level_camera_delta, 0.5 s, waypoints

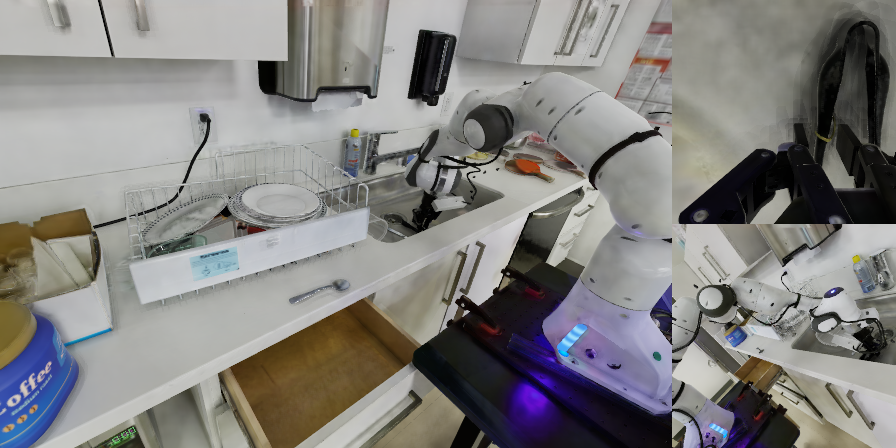R 405 657 1150, -4 99 10, -92 0 -38, 30. Camera 675, 4 50 86, 100 -7 0

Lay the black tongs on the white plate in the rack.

R500500499500500500470
